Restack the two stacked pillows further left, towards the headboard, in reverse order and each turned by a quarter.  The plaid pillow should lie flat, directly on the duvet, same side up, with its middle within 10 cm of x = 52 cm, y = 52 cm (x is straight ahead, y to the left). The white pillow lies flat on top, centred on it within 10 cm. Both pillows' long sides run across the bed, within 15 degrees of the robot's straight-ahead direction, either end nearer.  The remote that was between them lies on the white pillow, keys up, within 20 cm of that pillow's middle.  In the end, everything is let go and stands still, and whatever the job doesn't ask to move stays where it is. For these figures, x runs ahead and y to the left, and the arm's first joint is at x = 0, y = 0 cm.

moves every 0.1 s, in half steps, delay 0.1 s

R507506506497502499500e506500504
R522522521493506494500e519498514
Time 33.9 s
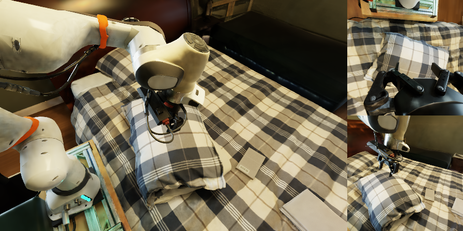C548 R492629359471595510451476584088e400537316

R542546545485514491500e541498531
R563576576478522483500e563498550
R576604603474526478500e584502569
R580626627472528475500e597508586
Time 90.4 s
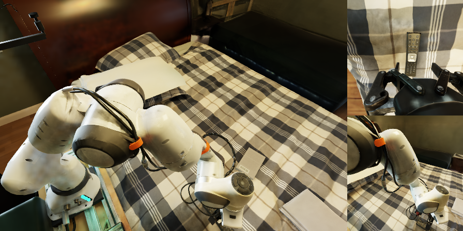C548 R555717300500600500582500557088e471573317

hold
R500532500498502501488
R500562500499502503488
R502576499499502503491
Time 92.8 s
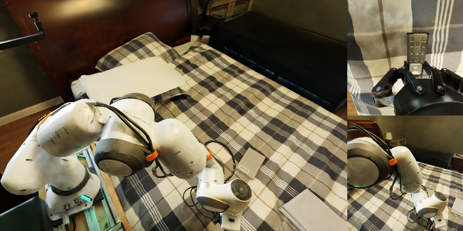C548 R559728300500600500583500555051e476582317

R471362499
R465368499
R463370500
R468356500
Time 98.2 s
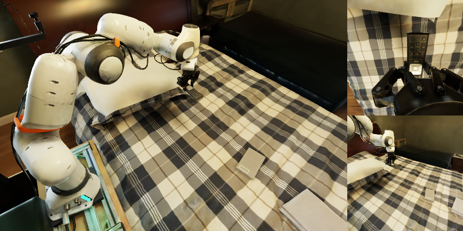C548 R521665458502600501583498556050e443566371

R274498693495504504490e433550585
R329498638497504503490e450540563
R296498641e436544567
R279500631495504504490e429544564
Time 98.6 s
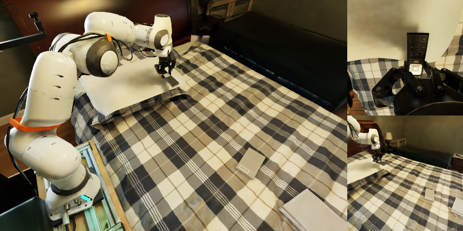C548 R486665489502600502583498556050e431571384

R255498625495504504490e422548562
R318498589494502502490e442540547
R328500572e443538540
R353500553494504502490e453536532
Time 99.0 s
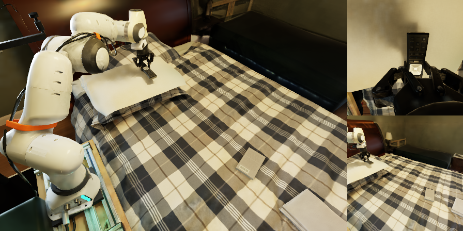C548 R452664505502600502583498555050e421575391

R372498541495504504490e459532527
R402498529495504504490e470526521
R443498514e482520514
R477498503
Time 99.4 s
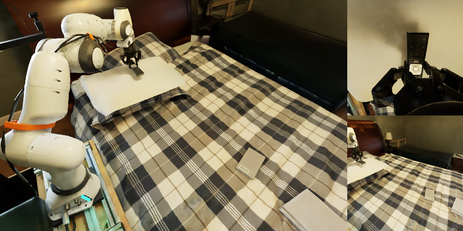C548 R436665511501600502584498554050e415578393

R497498497
R502498495
R498498494
R496498495
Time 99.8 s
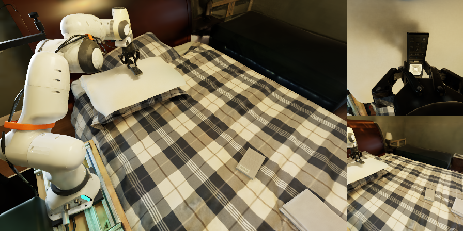C548 R435665511502600501584498554050e414578394

R495498498
R496500500
R496500502
R496502502
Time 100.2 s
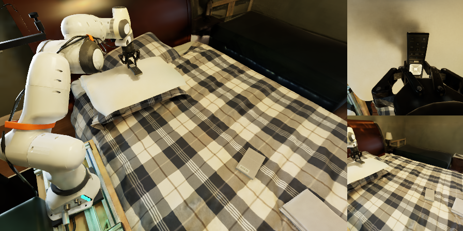C548 R435664511501600499584500554050e414579395

R496500502
hold
hold
hold
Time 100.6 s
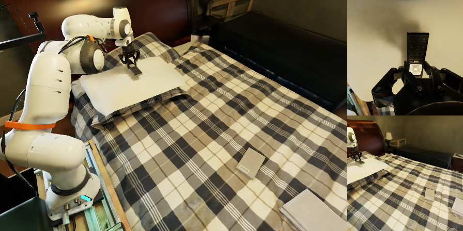C548 R435664511500600499585500553050e415580395

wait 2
R497526497
R497552497
R497576497
R498590501
R499570503506498498524
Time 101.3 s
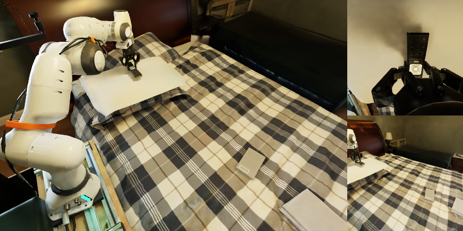C548 R434670510499600498585502553050e415582396

R500542504506498500524
R499516503506498500524
R498510501506498498517
R500508500504498498508
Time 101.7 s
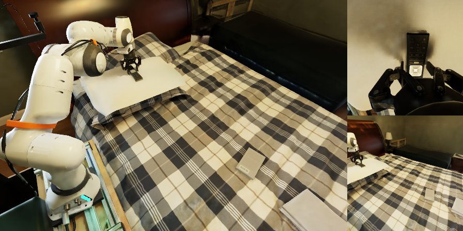C548 R435676511500600498585501553074e415584397

R499508498
R498506496
R500504496
R500498494
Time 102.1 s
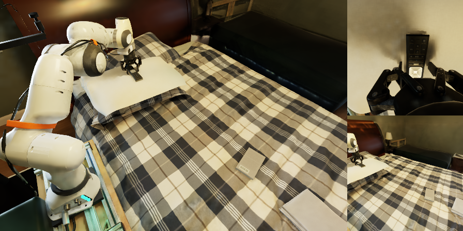C548 R434678511500600500585500553074e415584397

R500494494
R500494496
R501496497
R502450499500500500514
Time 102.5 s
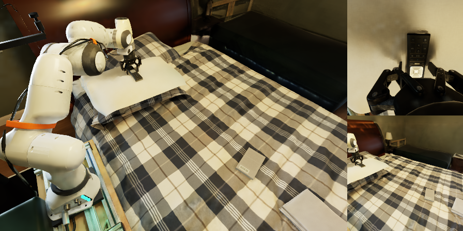C548 R434677511500600500584500554074e415582396

R502402499500500500514
R502360499500500500512
R500332496
R500374496
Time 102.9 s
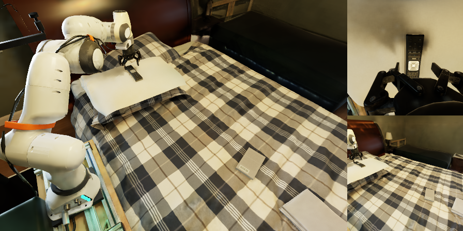C548 R434665511500600502584499554088e414578394

R500428496
R501480497
R502510499494500500500
R501516502494500500500
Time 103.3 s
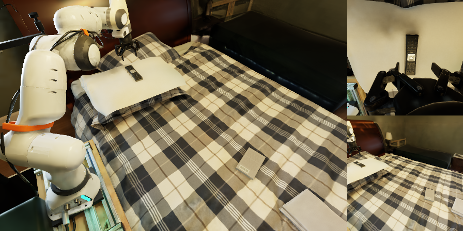C548 R434651510500600503584499554088e414574391

R501514502
R503508507
R503498512
R503490514
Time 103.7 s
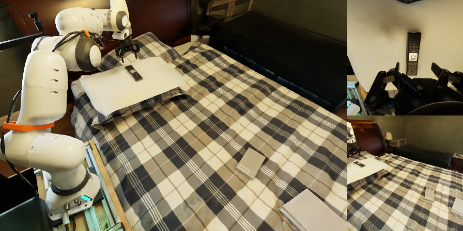C548 R434654509499600499584501554088e414575392

R503488512
R502490506
R503494501
hold
